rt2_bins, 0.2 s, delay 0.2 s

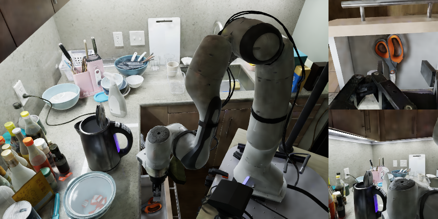R 317 287 162, 4 2 -100, -53 85 -1, 60. Camera 51 690 984, 39 -68 -62, -87 -49 0

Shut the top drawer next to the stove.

0 118 111 123 121 132 131 77
